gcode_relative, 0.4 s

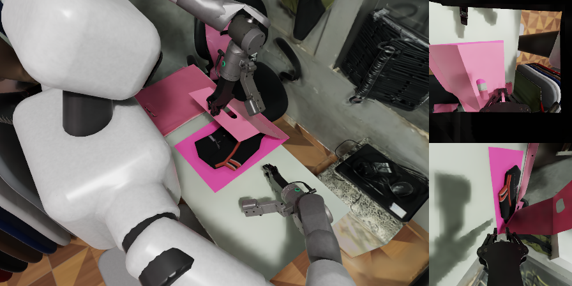R 399 -81 73, 24 81 -53, -4 55 83, 24. L 321 106 234, -30 6 -95, -95 -8 29, 6. Camera 5 -344 869, 32 47 -82, 82 -57 0

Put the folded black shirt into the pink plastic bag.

T1 G91 G1 X10.4 Y0.3 Z-2.5 A0.0 B0.0 C0.0 S25.2
T2 G91 G1 X-20.2 Y-1.3 Z-46.8 A0.4 B-7.2 C-0.1 S0.0
